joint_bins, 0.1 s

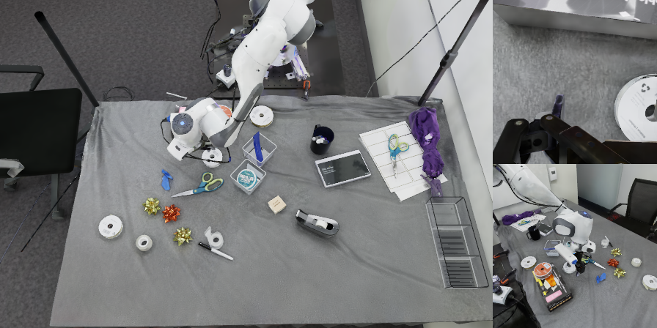R joints 5 51 -41 -103 31 126 -52, 475 -337 49, -26 2 -96, 0 100 2, 88. Camera 1221 -157 1392, -45 1 -89, 1 100 0

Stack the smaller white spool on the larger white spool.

134 123 127 119 128 132 130 255
